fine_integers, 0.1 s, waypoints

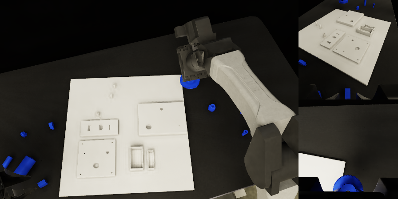R 507 -247 79, 49 -4 -87, -7 -100 0, 30. L 330 275 68, 24 -83 -50, -96 -28 0, 32. Camera 146 -5 777, 42 -12 -90, -29 -96 0
50698,-24746,7924,30176,-1043,7850,3008,32992,27526,6829,18369,-13851,10582,3248

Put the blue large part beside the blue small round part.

49656,-30173,8767,29866,-1440,8823,1613,33014,27508,6772,18399,-13822,10498,3194
